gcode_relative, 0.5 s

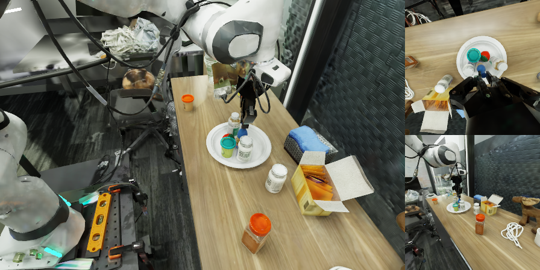R 597 91 115, 0 0 -100, 25 97 0, 15. Camera 341 -361 549, 19 69 -69, 97 -26 0

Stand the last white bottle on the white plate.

G91 G1 X0.2 Y-1.0 Z6.0 A0.4 B0.4 C0.5 S34.0
